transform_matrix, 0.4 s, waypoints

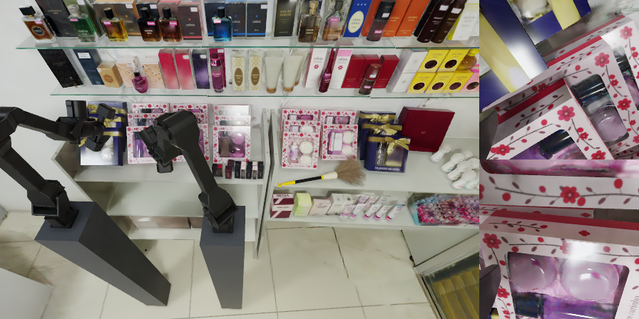R 344 18 134, 74 27 -62, -62 -7 -78, 86. L 393 231 196, 77 -13 -63, 52 -45 73, 86. Camera -341 -323 906, 63 2 -78, 3 -100 0
right matrix: 0.250 -0.624 0.740 0.344 -0.961 -0.068 0.268 0.018 -0.117 -0.778 -0.617 0.134; gripper: 0.086
left matrix: 0.374 0.518 0.770 0.393 0.883 -0.451 -0.125 0.231 0.283 0.727 -0.626 0.196; gripper: 0.086

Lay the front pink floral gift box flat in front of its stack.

left matrix: 0.135 0.622 0.771 0.331 0.978 0.043 -0.206 0.216 -0.161 0.782 -0.603 0.129
